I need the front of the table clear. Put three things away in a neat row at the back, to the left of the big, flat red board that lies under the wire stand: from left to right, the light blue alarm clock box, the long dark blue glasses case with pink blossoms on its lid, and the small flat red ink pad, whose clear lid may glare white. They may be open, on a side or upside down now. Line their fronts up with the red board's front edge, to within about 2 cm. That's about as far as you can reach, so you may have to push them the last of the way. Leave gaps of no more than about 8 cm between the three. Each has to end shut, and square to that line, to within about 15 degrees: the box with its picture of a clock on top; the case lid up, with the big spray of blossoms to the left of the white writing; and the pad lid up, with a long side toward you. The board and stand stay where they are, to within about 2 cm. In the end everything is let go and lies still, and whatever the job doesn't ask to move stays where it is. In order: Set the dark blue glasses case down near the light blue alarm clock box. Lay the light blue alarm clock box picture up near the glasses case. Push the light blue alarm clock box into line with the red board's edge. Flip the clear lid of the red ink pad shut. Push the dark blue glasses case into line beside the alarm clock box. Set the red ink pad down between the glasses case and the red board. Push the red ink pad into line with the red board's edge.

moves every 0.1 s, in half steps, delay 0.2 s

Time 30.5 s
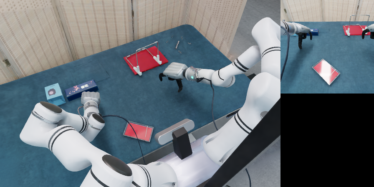C552 R541710426481595476423501564098e611612396 L456721393528596493491510599100e440622322

L558498470503518481500
L554498471502516483500
L554500471503514481500
L558500470502516479500
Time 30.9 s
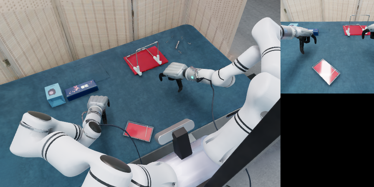C552 R541710426481595476423501564098e611612396 L468721388540591491504509600100e436624316

L554502469501516481500
L552508471502516483500
L550512472504514484500
L547514473503512487500
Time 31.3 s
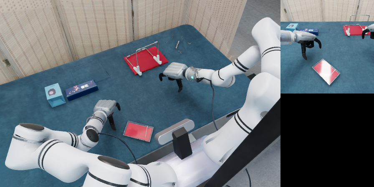C552 R541710426481595476423501564098e611612396 L479721383552585488515505599100e433628310

L536512480501510489500
L527512486500508492500
L520512488500506494500
L518510489501504496500
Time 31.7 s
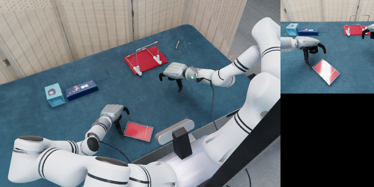C552 R541710426481595476423501564098e611612396 L488723378558580485523502597100e433633305

L514510490501504498500
L512508492
L510508491499502498500
L512508491501502496500
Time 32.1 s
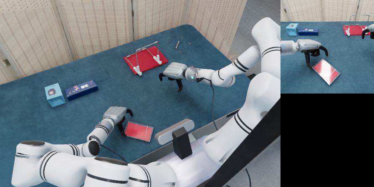C552 R541710426481595476423501564098e611612396 L491724377560578484525501597100e434636303

L510510491501504496500
L506508492
L503506495
L501506496
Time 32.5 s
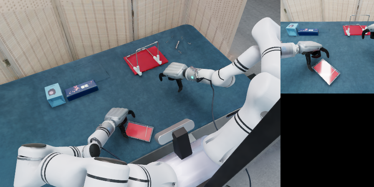C552 R541710426481595476423501564098e611612396 L493725376562577484527499596100e434638303

L499504496
L499504496
L499504496
L499502496
hold
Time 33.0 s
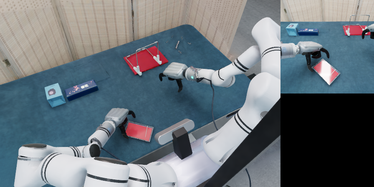C552 R541710426481595476423501564098e611612396 L493726376562577483527499596100e435638303

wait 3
L502506499500500500492
L500512500500500500492
L500508500
L500508500
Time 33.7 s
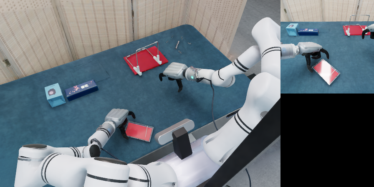C552 R541710426481595476423501564098e611612396 L493727375562577483527500596097e435639303

L501512502
L501514502
L501514502
L500508500
